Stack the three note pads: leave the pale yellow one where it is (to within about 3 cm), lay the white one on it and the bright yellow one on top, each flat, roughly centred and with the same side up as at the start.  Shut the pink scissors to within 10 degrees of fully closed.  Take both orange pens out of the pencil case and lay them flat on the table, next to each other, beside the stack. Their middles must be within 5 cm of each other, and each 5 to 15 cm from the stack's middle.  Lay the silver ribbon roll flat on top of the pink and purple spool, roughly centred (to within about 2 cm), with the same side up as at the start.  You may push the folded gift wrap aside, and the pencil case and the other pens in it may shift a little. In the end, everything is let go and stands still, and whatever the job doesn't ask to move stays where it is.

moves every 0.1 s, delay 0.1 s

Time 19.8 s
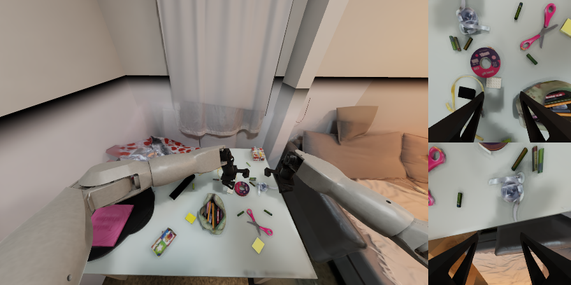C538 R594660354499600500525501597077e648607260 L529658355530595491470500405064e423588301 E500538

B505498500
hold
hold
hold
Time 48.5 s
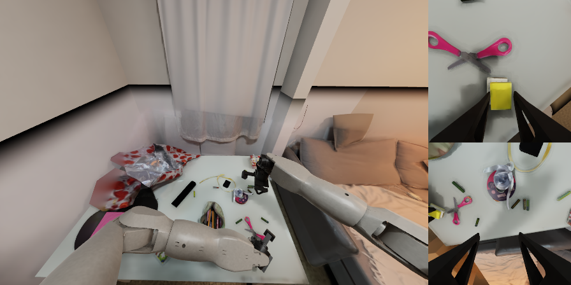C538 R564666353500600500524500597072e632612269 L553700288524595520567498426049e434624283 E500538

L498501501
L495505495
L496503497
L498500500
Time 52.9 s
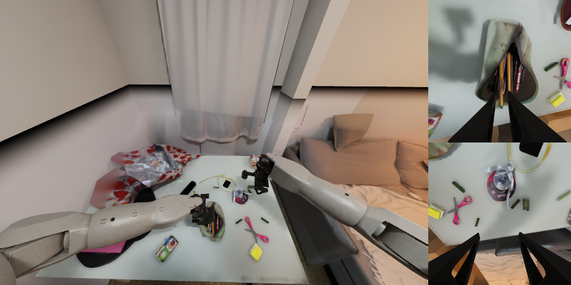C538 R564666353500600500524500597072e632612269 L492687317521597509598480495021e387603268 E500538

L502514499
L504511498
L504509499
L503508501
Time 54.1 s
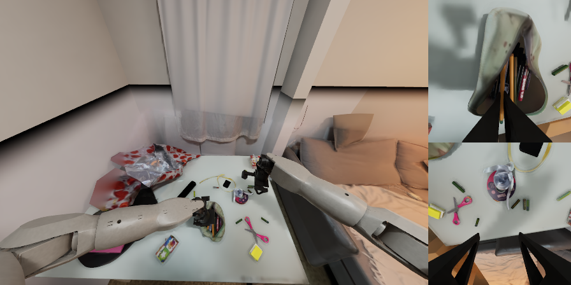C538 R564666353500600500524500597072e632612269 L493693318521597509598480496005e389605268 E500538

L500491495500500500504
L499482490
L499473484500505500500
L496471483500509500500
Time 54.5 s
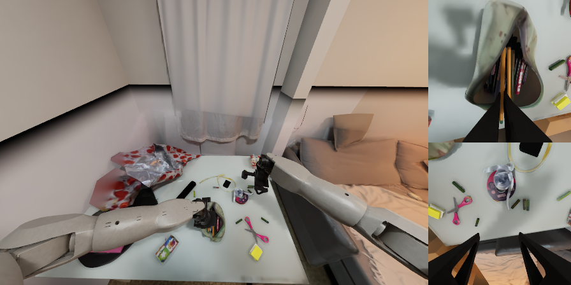C538 R564666353500600500524500597072e632612269 L494691315520598509598480495005e389605268 E500538

L495471492508509499500
L496473499514506497500
L507482490514503497500
L517492480511501498500
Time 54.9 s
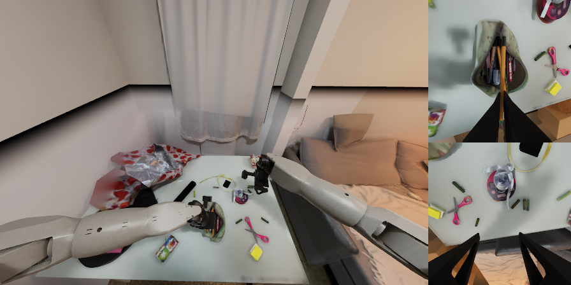C538 R564666353500600500524500597072e632612269 L494679312524595519596479482005e384601265 E500538

L527502473506500499500
L533505471502499499500
L533506475501498499500
L522503484e514508509
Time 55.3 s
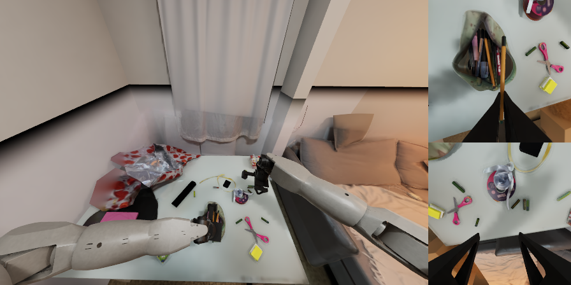C538 R564666353500600500524500597072e632612269 L503680302525593527596480482005e386605264 E500538

L520505485501500499500
L523505489504498499500
L527508485504498500500
L524501492
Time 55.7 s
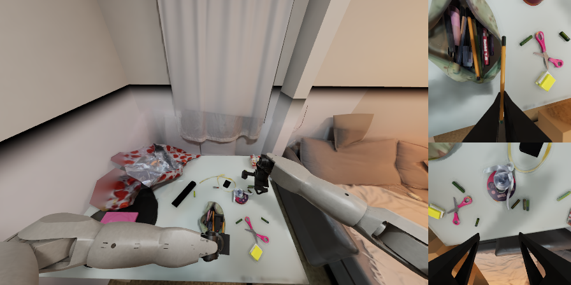C538 R564666353500600500524500597072e632612269 L511686293524593529597480484005e393606271 E500538

L524501497504500499500
L522511493504498499500
L521521481502497501500
R500498498 L516516477
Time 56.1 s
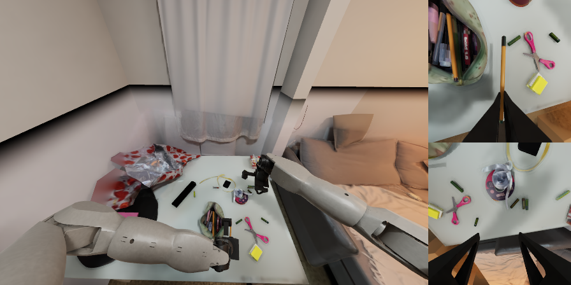C538 R569665358501600501524499597072e636609273 L524688296526590535596478485005e406605282 E500538

R497498496 L514509482
R497498498e499499500 L511508492501499500500e510510496
Re498499499 L509511497e511509494
R501503501e499501499 L507512494e509510495
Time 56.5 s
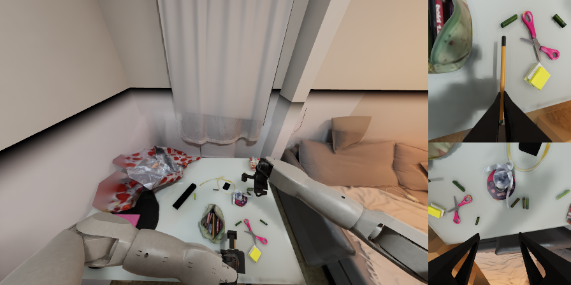C538 R564673350501600500524500597072e630615265 L525702283525590535597479486005e409618272 E500538

R501504500 L505511493
R501503500 L503508497
L501507500
L500507500e499513482
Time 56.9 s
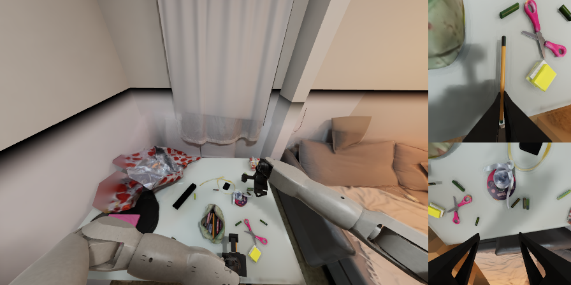C538 R564674350501600499524500597072e630615265 L527707281525591534597479486005e412622270 E500538

L501507499e498516477
L500509494
L496511491
L497505498e498507487
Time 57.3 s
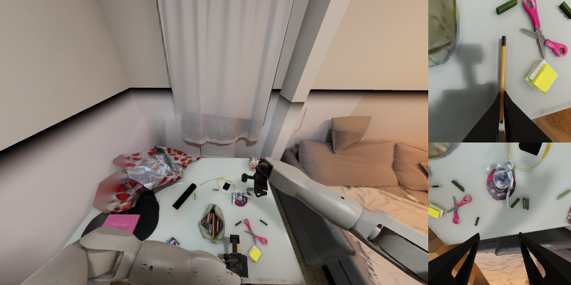C538 R564674350501600500524500597072e630615265 L529709280525590535597478486005e412627265 E500538

L499500502e498505489
L498500501
L495503495
L496501499
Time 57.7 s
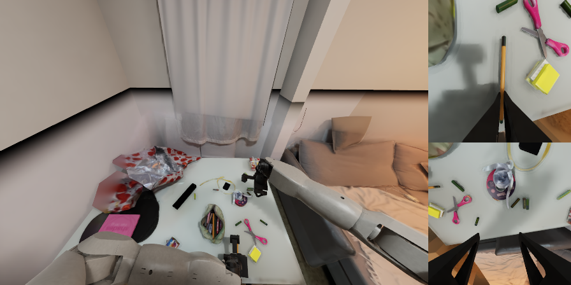C538 R564674350501600500524500597072e630615265 L529710280526590535597478486005e412628262 E500538

L498499502
hold
hold
L500498501
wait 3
L500499500501499500514
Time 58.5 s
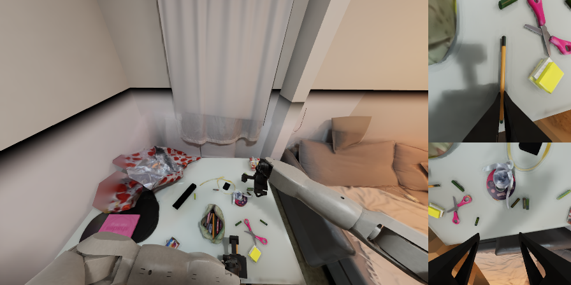C538 R564674350501600500524500597072e630615265 L528710280525590535597478486005e411628262 E500538

L500499500501499500512
L501499499500500500508
hold
hold
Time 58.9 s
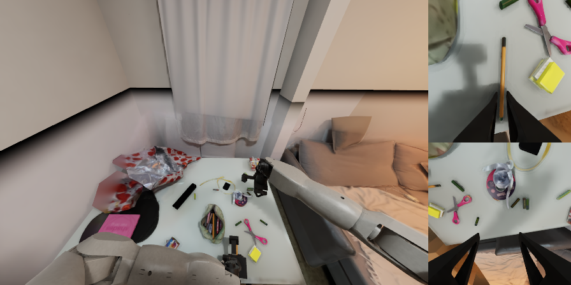C538 R564674350501600500524500597072e630615265 L528710280525590535597479486016e411628262 E500538

hold
L499488502
L497479503
L489468517497499501500e492464535
L485459532496498500500e483466523
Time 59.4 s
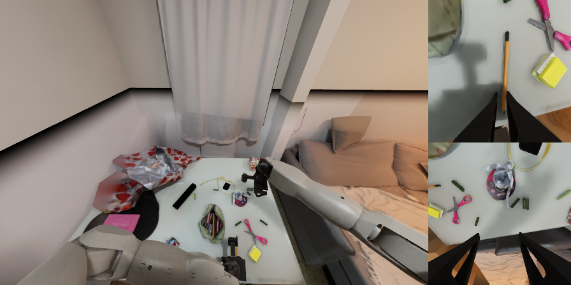C538 R564674350501600500524500597072e630615265 L526709278524592532597479487016e410623267 E500538

L479458544496497499500
L469466543495497501500
L468481534493498502500e473487487
L474486530494498501500e478496482
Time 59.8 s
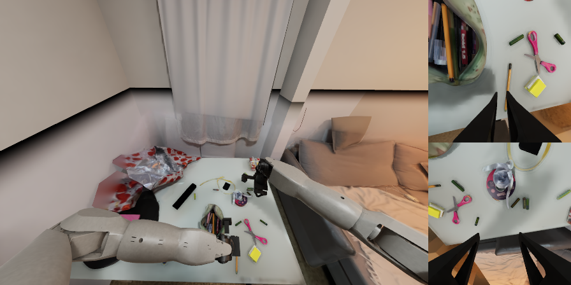C538 R564674350501600500524500597072e630615265 L519694294523594526597478492016e403612273 E500538

L478493522494498500500
L475502516493499502495
L477498527495499501495e489495493
L478495533496498500500e491496493
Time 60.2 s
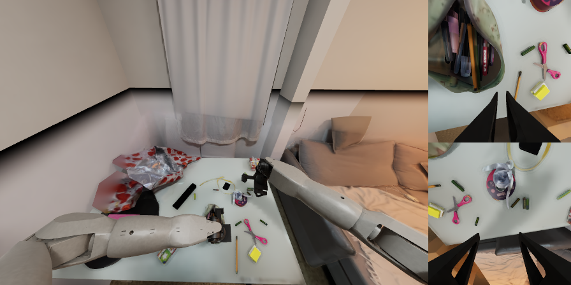C538 R564674350501600500524500597072e630615265 L511692302522596518598478495013e397611269 E500538

L478499529496497500500
L479506517494499501500
L483503517495499501500
L487499518497499501500
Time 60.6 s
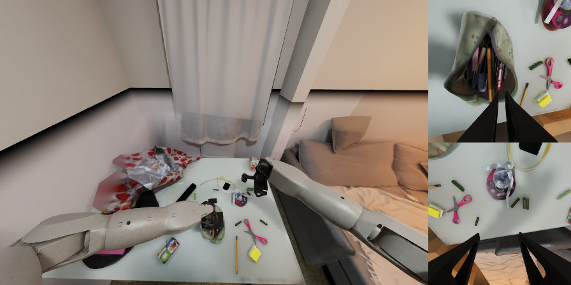C538 R564674350501600500524500597072e630615265 L503692312521597512598479499012e395609268 E500538

L492496516
L494500510499500500500
L495503507498500500500
L495504506498499500500
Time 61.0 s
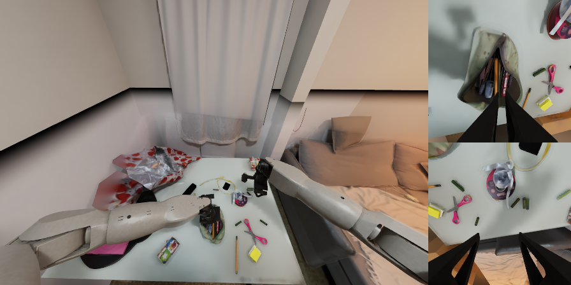C538 R564674350501600500524500597072e630615265 L500693318521597510598479501012e394607269 E500538

L496503506
L497502505498500500500
L497503505
L497502506e501503498
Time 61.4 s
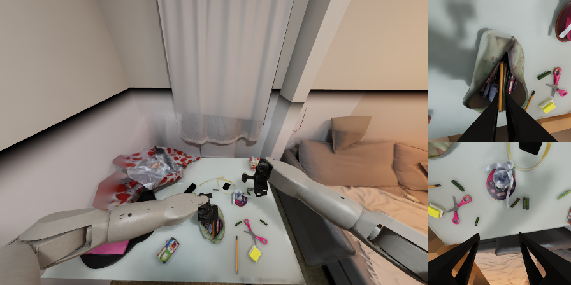C538 R564674350501600500524500597072e630615265 L497695319520598507598480502012e394607269 E500538

L500500504e501503497
hold
L501502496
L501501497
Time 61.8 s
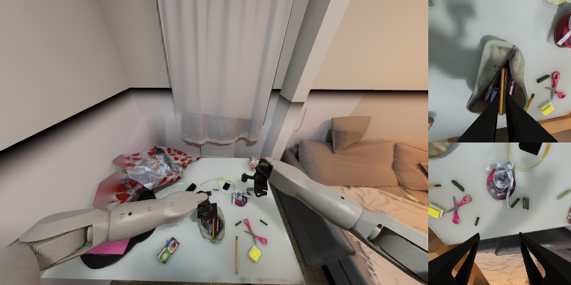C538 R564674350501600500524500597072e630615265 L496694322520598508598479503012e395608269 E500538

hold
hold
hold
hold
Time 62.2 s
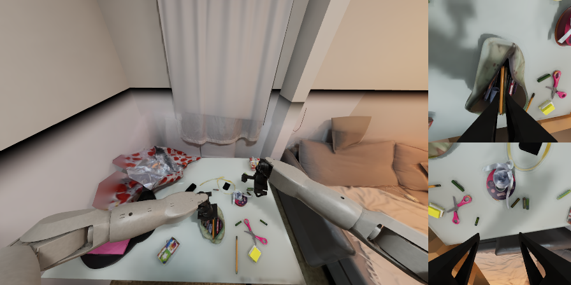C538 R564674350501600500524500597072e630615265 L497695322520598508598479502012e395608269 E500538

hold
L501508502499501500500
L503516504499503500500
L503514503
L504510500
L504508501500501499500
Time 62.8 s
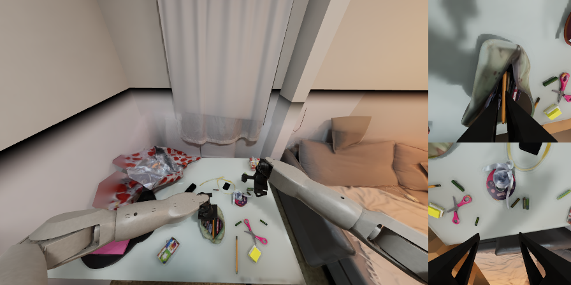C538 R564674350501600500524500597072e630615265 L497700323520598506598480500012e397610270 E500538

L503508502
L502508501e505507496
L503507500e504508496
L503507498
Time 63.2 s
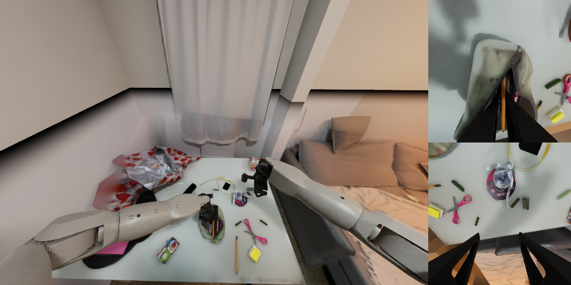C538 R564674350501600500524500597072e630615265 L498703323520598506598480499012e399612269 E500538

L502506499
L502506500
L501507499
L500506497500500500495
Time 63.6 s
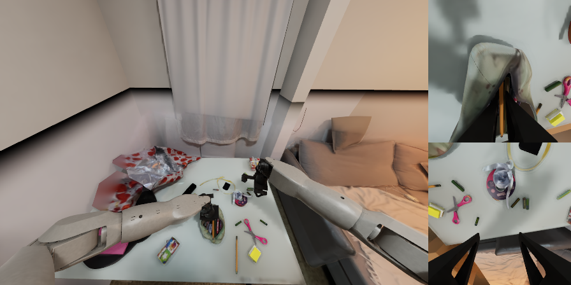C538 R564674350501600500524500597072e630615265 L499705325521597507598479499012e400613269 E500538

L499505495499500501495
L498505494499500501493
L499504495499500500494
L499503495499500500495
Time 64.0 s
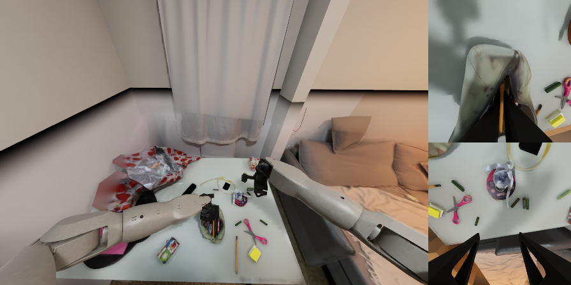C538 R564674350501600500524500597072e630615265 L500705325521597507598479498006e401614269 E500538

L498503496499500501495
L498503496
L499502496
L499503496
L499502496
L499502496
L499502496
L499502496
L499502496
L499502496
L498502496
L499502496
L499502496
L499502497
L499502497
L498495501
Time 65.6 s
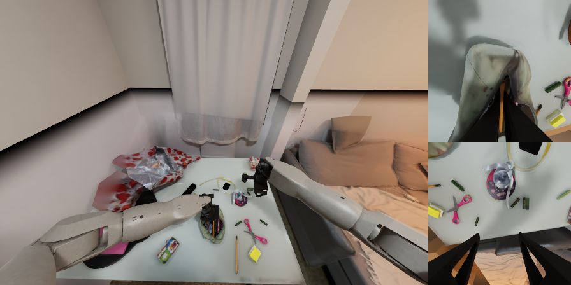C538 R564674350501600500524500597072e630615265 L500705325521597507598479498006e401614269 E500538

L498488505
L497477505
L500466507
L505455504
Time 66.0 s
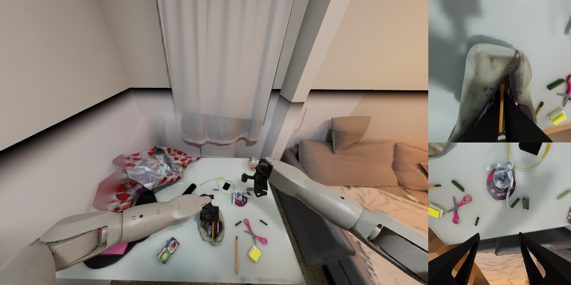C538 R564674350501600500524500597072e630615265 L499704322519598504598481499006e400613269 E500538

L509449504503500498494
L518463494503501498494
L525481485503502499494
L528492479502503499494
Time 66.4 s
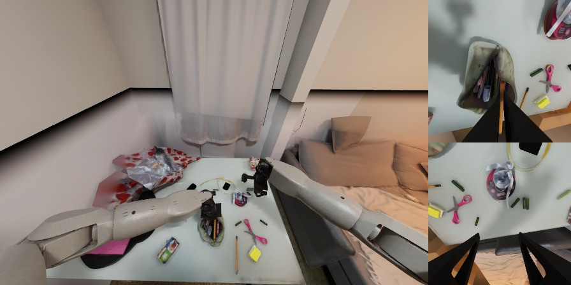C538 R564674350501600500524500597072e630615265 L502691319520598505598480498006e398609270 E500538

L522493485501503498494
L523489490502502498494
L524489490503501499494
L528491484503502499494
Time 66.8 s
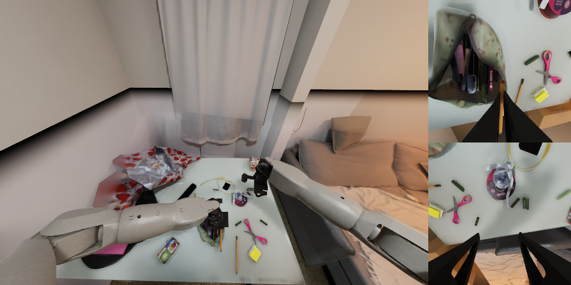C538 R564674350501600500524500597072e630615265 L510693309520598504598480495006e401611273 E500538

L525489490503502498494
L524497493503502498494
L522507492502502498494
L522515488502503499494e516520493
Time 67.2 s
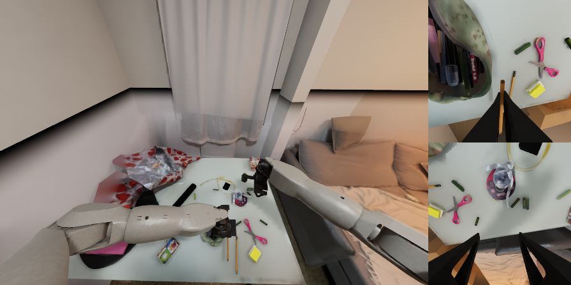C538 R564674350501600500524500597072e630615265 L518694302520598505598480492006e406611276 E500538

L516509489e511516492
L512511492
L508512502
L506512508503500498494e505515487
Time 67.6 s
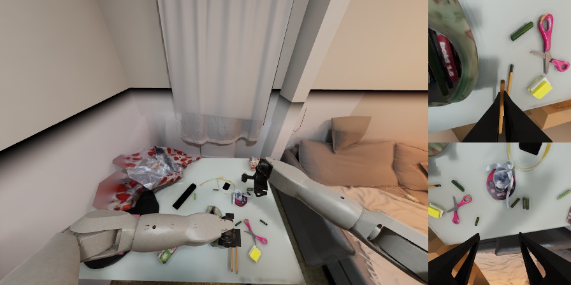C538 R564674350501600500524500597072e630615265 L523702295521598504597480489006e410617273 E500538

L505510506e504517485
L504506498
L502504498
L504501506
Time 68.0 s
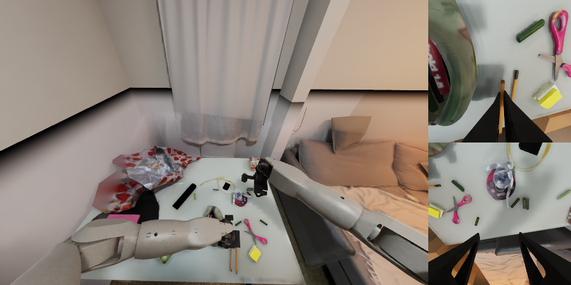C538 R564674350501600500524500597072e630615265 L523708295521598505597480490006e411622269 E500538

L505499511
L504499509e504506495
L504499508e503506494
L504502504
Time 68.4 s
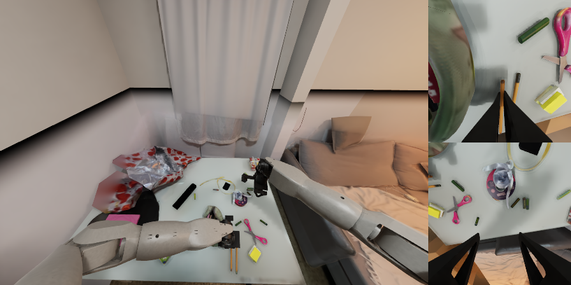C538 R564674350501600500524500597072e630615265 L523710297521598506597479489006e412624268 E500538

L503502503
L503499505
L501498504
L500498504
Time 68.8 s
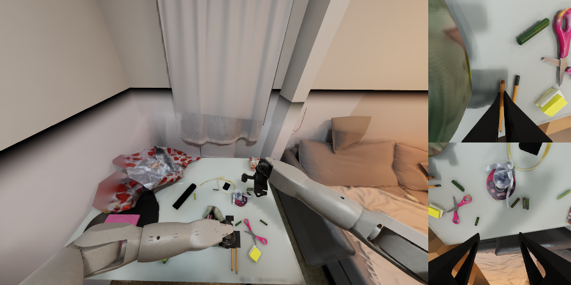C538 R564674350501600500524500597072e630615265 L524711297522597506597479489006e413625267 E500538

L500498504
L500498504
L500498504
L500498504
L500498504
L500498504
L500498504
L500498503
L500498504
L500498504
L500498504500500500514
L500498504500500500509
L500498504501500500507
L500497503
L500497503
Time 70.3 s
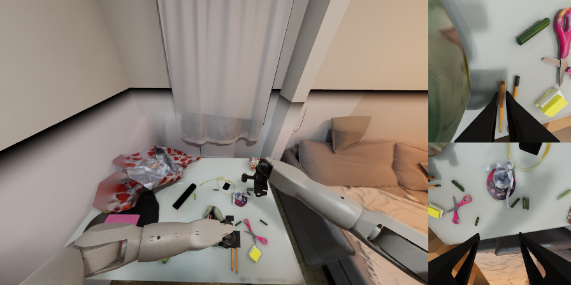C538 R564674350501600500524500597072e630615265 L524711297522597506597478489014e413625267 E500538

L500497503
L502488503501501500500
L504479503501502500500
L511477503502507501515
L517478506503512501515
L521480510505516502525
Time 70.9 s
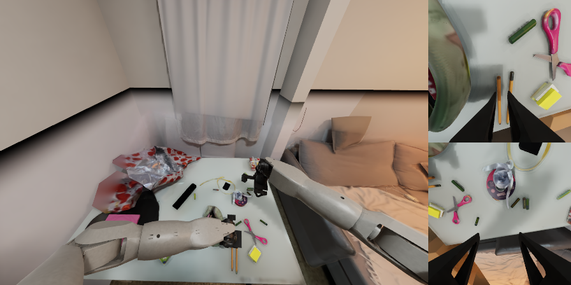C538 R564674350501600500524500597072e630615265 L525707297520598506597481482024e414624269 E500538

L526480507505517501517
L527481507505517501525
L525483508505517501517
L525486509505517502521
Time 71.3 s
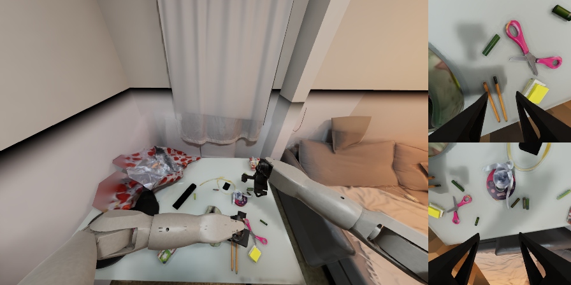C538 R564674350501600500524500597072e630615265 L533701299518598508590486459054e420621277 E500538

L526488508505517502513
L528490508505517502515e525495515
L527492507504516501509e524496513
L519494503502510500506
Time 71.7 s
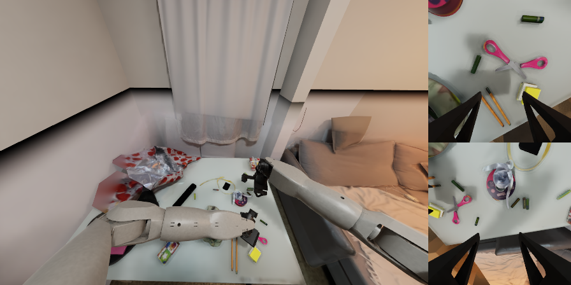C538 R564674350501600500524500597072e630615265 L542699303517598511578494438075e429618283 E500538

L515496502502509501509
L514497503503510501509
L513498504503510501505
L511496503501507500500
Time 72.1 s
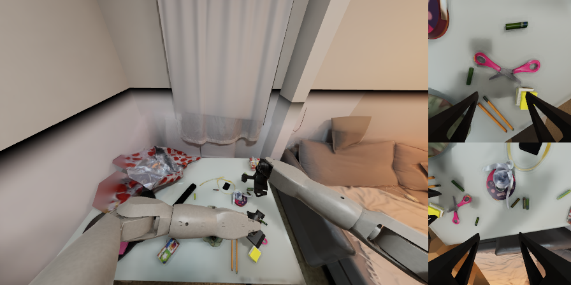C538 R564674350501600500524500597072e630615265 L547699304516598512569498428085e434618286 E500538

L510497502501504500500
L508499502501503500500
L507501501500503500500
L509500500500504500500
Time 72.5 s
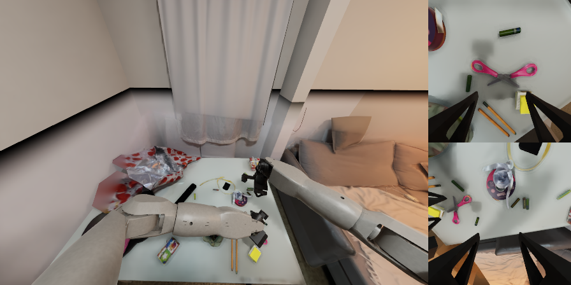C538 R564674350501600500524500597072e630615265 L550700305516598513565499424085e438617288 E500538

L508499501
L506497500
L504497499
L502497499
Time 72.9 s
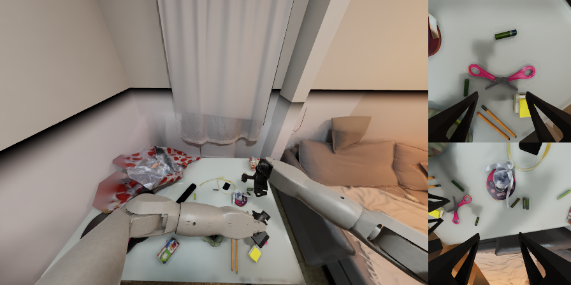C538 R564674350501600500524500597072e630615265 L552701305516598513563500422085e440617288 E500538

L501497500
L502497499
L502497499
L501497499
L501497500
L500498500
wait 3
L501508500500502500500
L501516500
L500519500501503501500
L501510500e502510491
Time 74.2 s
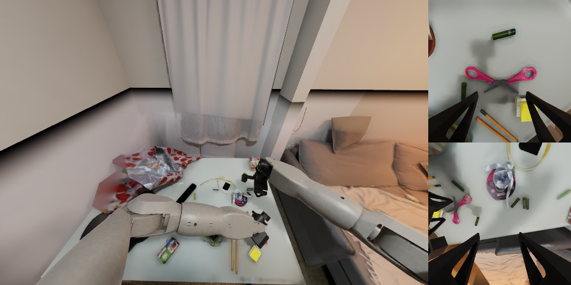C538 R564674350501600500524500597072e630615265 L553704305517598513561500421085e441617288 E500538

L502508498e501512489
L501511496
L498513496
L499507499
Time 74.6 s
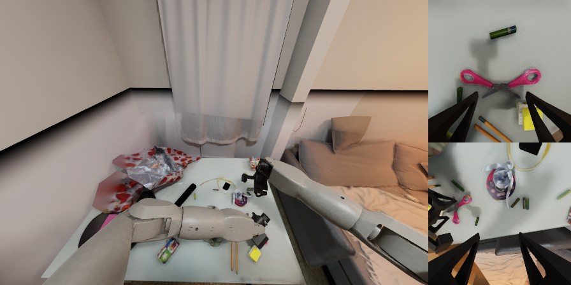C538 R564674350501600500524500597072e630615265 L553707305517598513560500420085e442620286 E500538

L501505500
L501506499e501507492
L501508499e501509491
L499509496
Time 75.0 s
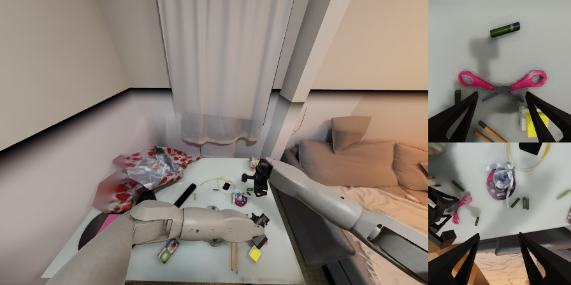C538 R564674350501600500524500597072e630615265 L553710306517598513560501420085e442622285 E500538

L498506497499500500494
L499501500500500500494
L500500500500500500488
L500500500500500500488
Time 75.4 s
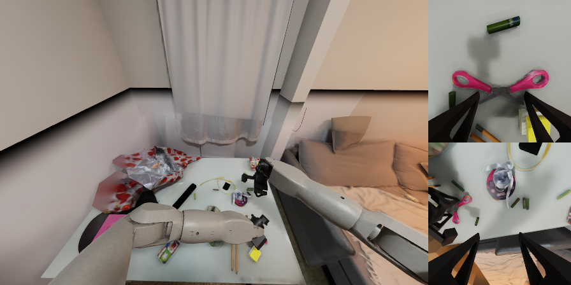C538 R564674350501600500524500597072e630615265 L553711305517598513560500420078e442623283 E500538

L500500500500500500488
L500500499500500500488
L500500499500500500488
L500500499500500500488
